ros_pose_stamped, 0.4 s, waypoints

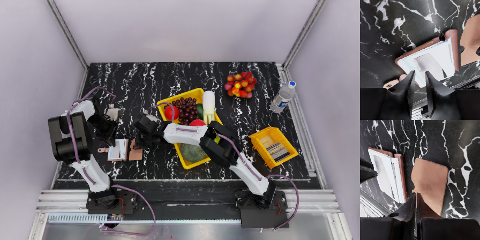R 236 231 25, 25 58 -78, 2 -81 -59, 0. L 250 341 29, -3 -28 -96, -30 -91 28, 15. Camera -172 14 963, 50 1 -86, 0 -100 -1
right_pose: {position: {x: 0.2364, y: 0.2315, z: 0.0255}, orientation: {x: -0.942, y: 0.028, z: -0.122, w: 0.310}}
right_gripper: {position: 0.0000}
left_pose: {position: {x: 0.2505, y: 0.3411, z: 0.0294}, orientation: {x: 0.978, y: -0.154, z: 0.005, w: 0.143}}
left_gripper: {position: 0.0155}

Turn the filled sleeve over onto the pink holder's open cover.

right_pose: {position: {x: 0.2351, y: 0.2294, z: 0.0102}, orientation: {x: -0.947, y: 0.033, z: -0.116, w: 0.296}}
left_pose: {position: {x: 0.2611, y: 0.3361, z: 0.0424}, orientation: {x: 0.985, y: 0.014, z: 0.006, w: 0.173}}
left_gripper: {position: 0.0251}
